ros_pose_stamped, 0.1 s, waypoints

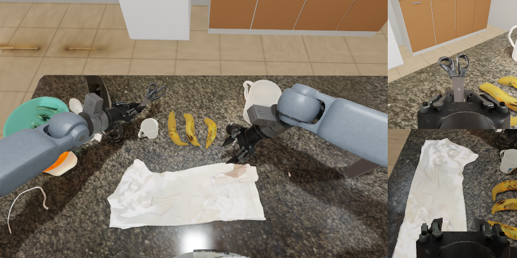R 406 -75 184, -8 50 -86, 99 15 -1, 60. L 607 233 175, 66 -49 -57, -60 -80 0, 20. Camera 109 31 889, 49 0 -87, 0 -100 0
right_pose: {position: {x: 0.4062, y: -0.0746, z: 0.1836}, orientation: {x: -0.630, y: -0.732, z: -0.168, w: 0.199}}
right_gripper: {position: 0.0598}
left_pose: {position: {x: 0.6069, y: 0.2325, z: 0.1746}, orientation: {x: 0.839, y: -0.281, z: 0.442, w: 0.145}}
left_gripper: {position: 0.0199}

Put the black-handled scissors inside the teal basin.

right_pose: {position: {x: 0.4060, y: -0.0748, z: 0.1834}, orientation: {x: -0.634, y: -0.728, z: -0.169, w: 0.199}}
left_pose: {position: {x: 0.6334, y: 0.3654, z: 0.1838}, orientation: {x: 0.873, y: -0.130, z: 0.460, w: 0.092}}
left_gripper: {position: 0.0000}
